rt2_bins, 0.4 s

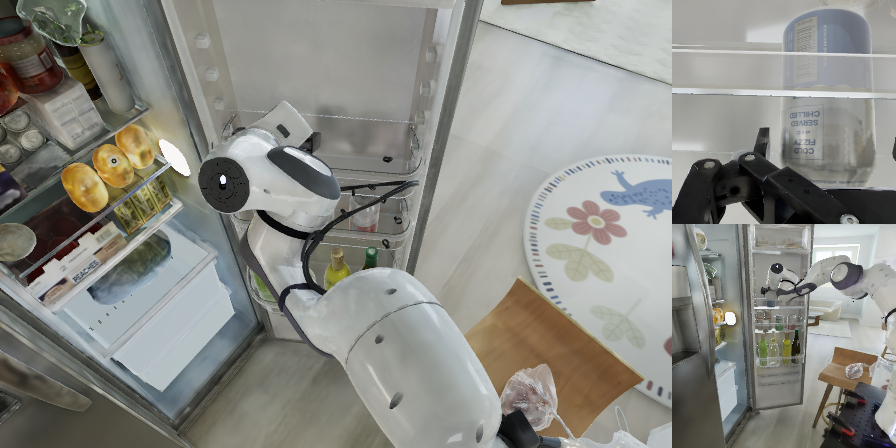R 885 -327 1165, 64 -59 -49, 67 74 -1, 88. Camera 299 -35 1710, 50 -35 -79, -58 -82 0

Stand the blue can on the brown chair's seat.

0 128 127 127 128 128 128 0
